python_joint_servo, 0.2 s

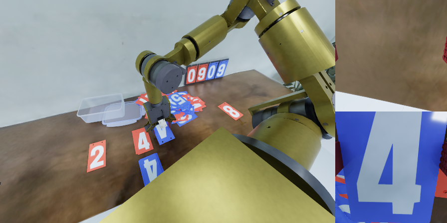R joints 31 84 -12 -106 -64 -80 104, 318 -188 75, 3 -9 -100, 19 98 -8, 77. L joints -143 -81 108 -106 -41 150 -42, 439 437 105, 0 0 -100, -1 -100 0, 83. Torso joints 322. Base. Head -35 48. Camera 51 -34 557, 54 -38 -75, -59 -81 0
right.servo_j([0.535, 1.467, -0.204, -1.846, -1.108, -1.401, 1.823])
right.gripper.move(0.077)
left.servo_j([-2.489, -1.421, 1.886, -1.852, -0.723, 2.617, -0.727])
left.gripper.move(0.083)
torso.move(0.322)
base.move(0.000, 0.000, 0.000)
head.move(-0.611, 0.836)

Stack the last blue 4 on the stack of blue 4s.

right.servo_j([0.433, 1.577, -0.136, -1.878, -1.201, -1.388, 2.013])
right.gripper.move(0.073)
head.move(-0.611, 0.834)
